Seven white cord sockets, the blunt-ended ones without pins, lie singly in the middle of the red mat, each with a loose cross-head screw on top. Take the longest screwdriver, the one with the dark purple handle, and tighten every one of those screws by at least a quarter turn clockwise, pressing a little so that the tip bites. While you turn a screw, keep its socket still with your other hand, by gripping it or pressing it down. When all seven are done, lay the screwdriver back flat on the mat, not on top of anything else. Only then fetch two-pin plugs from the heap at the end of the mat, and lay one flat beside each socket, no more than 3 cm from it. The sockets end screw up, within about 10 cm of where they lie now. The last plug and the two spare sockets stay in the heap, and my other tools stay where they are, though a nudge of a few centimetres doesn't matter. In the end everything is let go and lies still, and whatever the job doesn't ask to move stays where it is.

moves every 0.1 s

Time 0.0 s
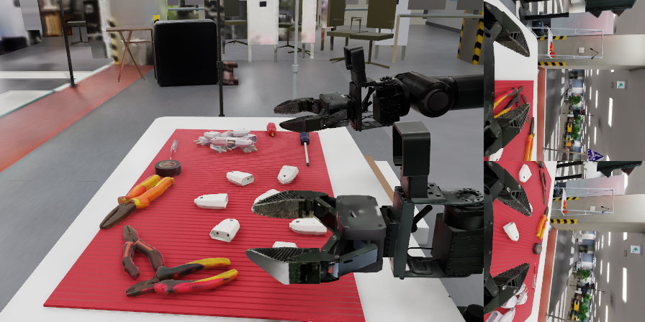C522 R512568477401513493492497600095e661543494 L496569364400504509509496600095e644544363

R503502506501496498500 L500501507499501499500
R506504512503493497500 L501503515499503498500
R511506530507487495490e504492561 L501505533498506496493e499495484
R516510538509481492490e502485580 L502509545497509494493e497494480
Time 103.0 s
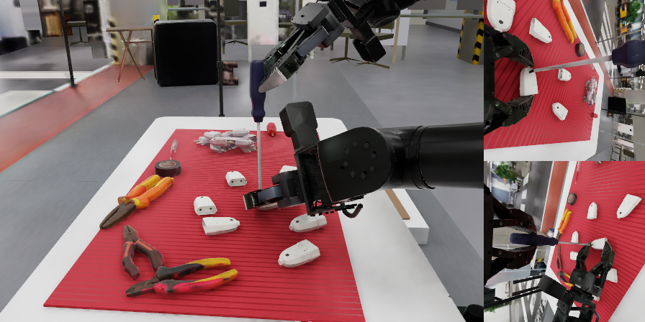C522 R506543441430569482525500403026e580511528 L512599446467554578592500539061e595528346

R504503497499517499490
R504503496499517499490
R503503496499517499490
R502502496499509498490
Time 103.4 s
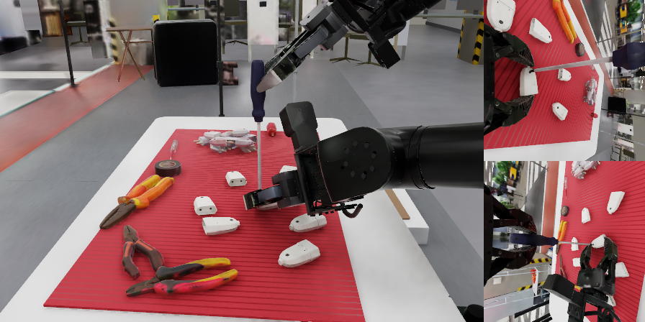C522 R506543441428569500500500400026e580517519 L512599446467554578592500539061e595528346

R501501495
R500500498
R501500498e496495501
R501501498e497495502
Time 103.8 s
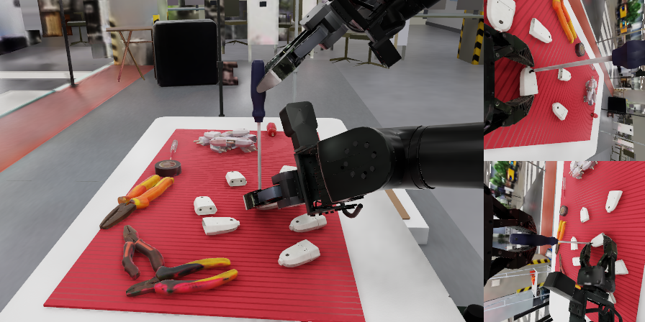C522 R506543441428570500500500400026e579516518 L512599446467554578592500539061e595528346

R501501498
R501501498
R501501498
R501500498
R501500498
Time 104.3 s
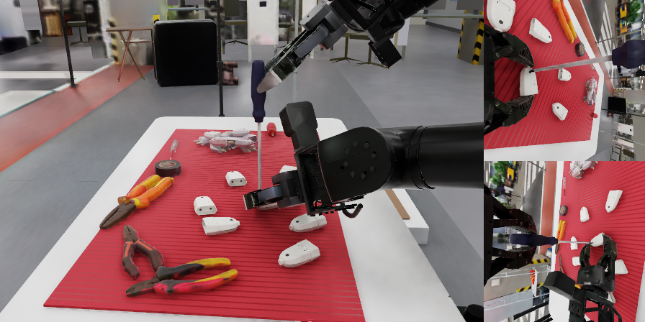C522 R506543441429570500500499400026e579516518 L512599446467554578592500539061e595528346

hold
hold
R500498499
R499496500
R499493500
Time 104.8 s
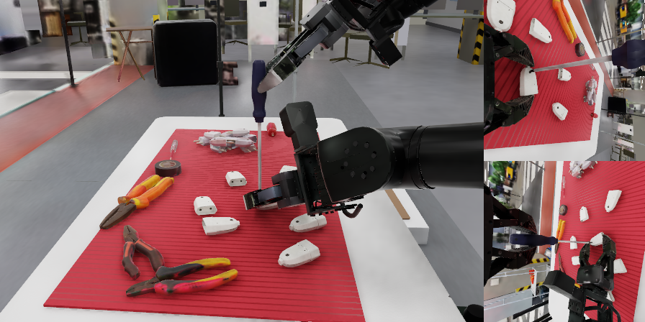C522 R507543440429571499500499400026e578515518 L512599446467554578592500539061e595528346

R498489500
R497482500e491487502
R497475501e489483503
R496482502501497503490
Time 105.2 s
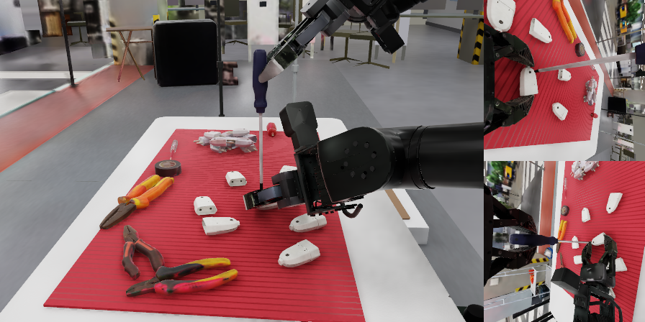C522 R507539440430571499500499400026e576511519 L512599446467554578592500539061e595528346

R497491501500493502490
R499496501500484501490
R498494501500477502490
R496492504500475503490e504474534
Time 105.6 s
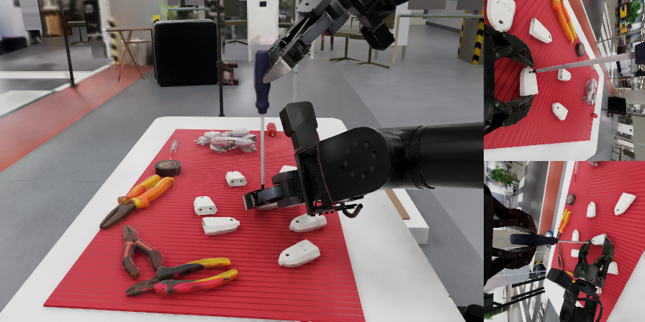C522 R508539438433571478530499405026e577505529 L512599446467554578592500539061e595528346

R496492503499474502490
R495493504500474502490
R494493505500475503490
R494493504500475503490
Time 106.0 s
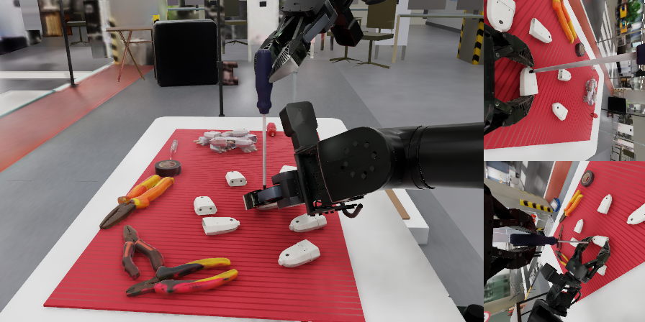C522 R509539437448570452566498425026e579496538 L512599446467554578592500539061e595528346

R495494504501474502490
R495494503500474502490
R495495503500474502490
R497497503501473502490
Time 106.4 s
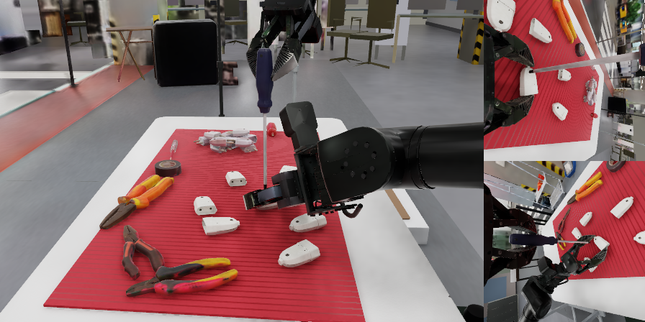C522 R510538437472569434591497459026e579489541 L512599446467554578592500539061e595528346

R497497503501473502490
R496499504501474502490
R497499502500473502490
R497500501500474502490
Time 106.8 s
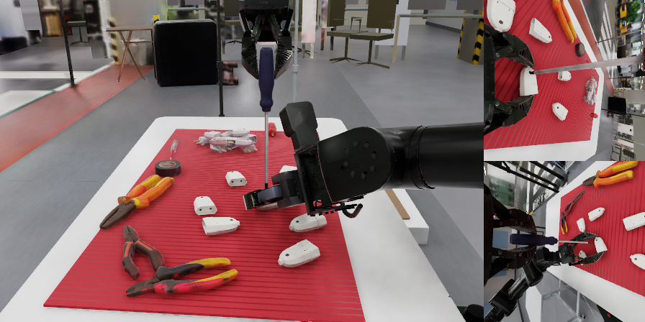C522 R511538437501569427600498500026e575485538 L512599446467554578592500539061e595528346

R496501501501476501490
R496503500501482501490
R494504500500488502490
R496504501500495501490
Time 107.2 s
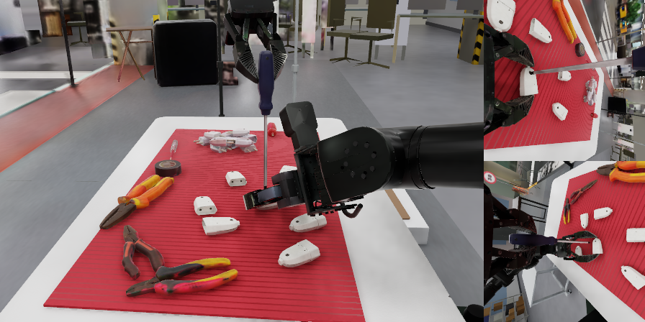C522 R510540438519569430597499524026e570485530 L512599446467554578592500539061e595528346

R496503500
R498500499
R498498498
R498498498
R498498498
R498497498
R499497498
R499498499
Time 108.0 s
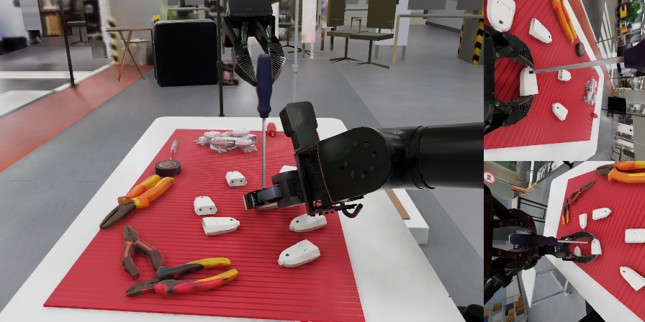C522 R510541438518569430597499524026e570485530 L512599446467554578592500539061e595528346

hold
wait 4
R499500502
R497500504
R496500505
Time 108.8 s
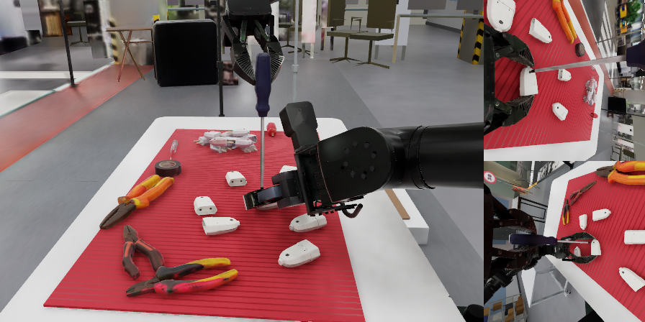C522 R509540438518569430597499524026e570485529 L512599446467554578592500539061e595528346

R496500505
R498500503
R499501502
hold
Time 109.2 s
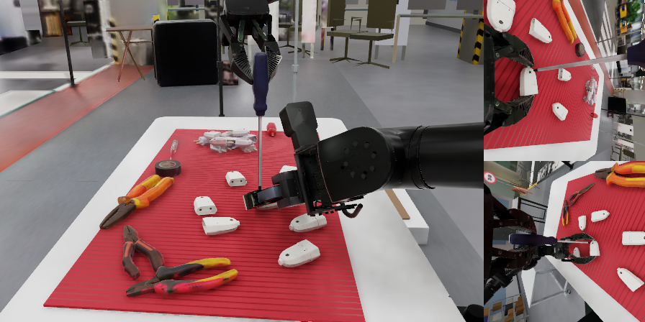C522 R508540439518569430597500524026e570485529 L512599446467554578592500539061e595528346

hold
R502503501
R502506502
R502507502
R501507503
R500504502
